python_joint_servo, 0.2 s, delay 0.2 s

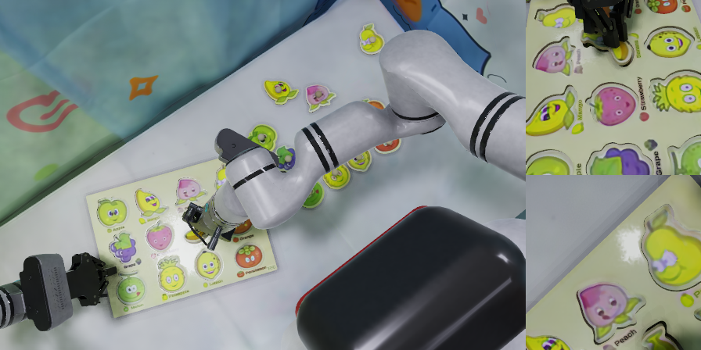R joints 66 119 -140 -74 -129 -64 322, 266 101 24, 10 32 -94, -86 -45 -24, 11. L joints -37 -91 88 28 108 89 -41, 307 275 17, -11 -50 -86, -90 42 -13, 0. Camera 164 45 864, 14 -10 -99, -61 -80 0
right.servo_j([1.150, 2.083, -2.448, -1.286, -2.258, -1.115, 5.624])
right.gripper.move(0.011)
left.servo_j([-0.643, -1.585, 1.544, 0.482, 1.882, 1.558, -0.707])
left.gripper.move(0.000)

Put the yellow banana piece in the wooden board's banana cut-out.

right.servo_j([1.184, 2.056, -2.502, -1.288, -2.195, -1.079, 5.658])
right.gripper.move(0.000)
left.servo_j([-0.640, -1.589, 1.547, 0.483, 1.887, 1.541, -0.708])
